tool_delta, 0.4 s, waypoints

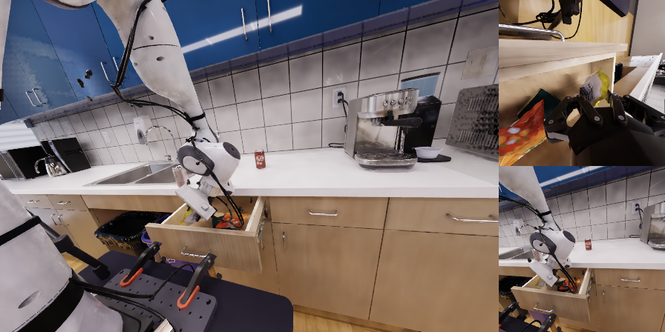R -278 337 511, -62 75 21, -70 -66 27, 51. Camera 464, -4 30 95, 99 14 0

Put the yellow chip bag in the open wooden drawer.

R494500510498498499501
